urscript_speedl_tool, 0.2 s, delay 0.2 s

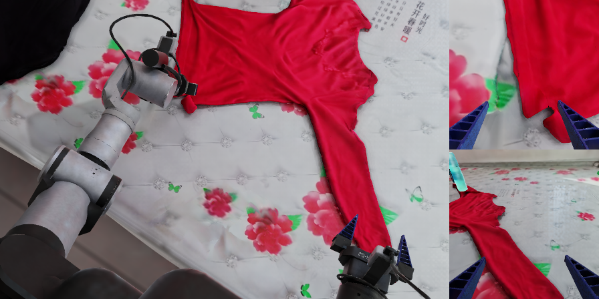R 334 1018 143, 40 27 88, 91 1 -42, 103. L -140 1138 549, 11 88 47, 97 0 -24, 93. Camera 1185, 0 95 30, 100 0 0

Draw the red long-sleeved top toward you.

speedl(in_tool([0.000, 0.000, 0.000, 0.00, 0.00, 0.00]), a=5) # right
rq_move(0) # right
speedl(in_tool([-0.005, 0.005, 0.002, 0.00, -0.01, 0.03]), a=5) # left
rq_move(26) # left
